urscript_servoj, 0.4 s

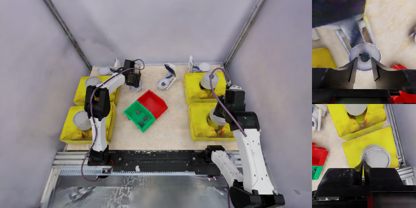R joints 0 47 57 -57 10 15, 213 -324 215, 67 -16 -72, -30 -95 -7, 3. L joints -16 127 101 -30 0 0, 514 158 53, 54 -15 -83, -28 -96 -1, 42. Camera -111 -23 857, 49 3 -87, 0 -100 -3
servoj([0.0019, 0.8131, 1.0031, -1.0008, 0.1681, 0.2692]) # right
rq_move(246) # right
servoj([-0.2797, 2.2184, 1.7638, -0.5183, -0.0020, 0.0045]) # left
rq_move(126) # left

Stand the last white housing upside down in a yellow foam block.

servoj([-0.0007, 0.8755, 1.0249, -1.0179, 0.1688, 0.2888]) # right
rq_move(255) # right
